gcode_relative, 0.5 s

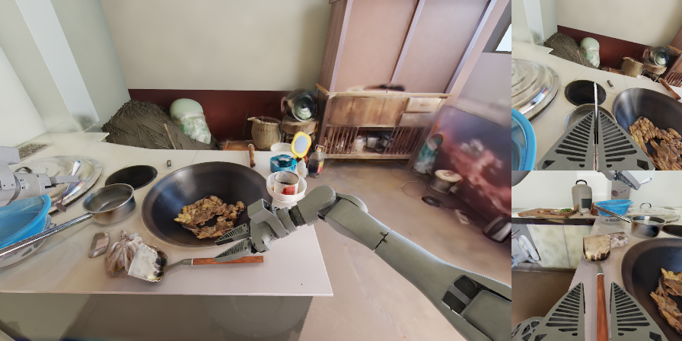R 433 124 84, -8 87 -49, 100 9 -1, 46. L 581 604 229, 87 -2 -50, 9 -98 19, 3. Base. Camera 47 23 621, 84 0 -55, 0 -100 2

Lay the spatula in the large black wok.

T1 G91 G1 X4.7 Y-3.8 Z1.2 A-0.3 B-0.6 C-0.1 S47.9
T2 G91 G1 X-48.6 Y134.3 Z-12.9 A6.8 B10.1 C11.4 S0.0
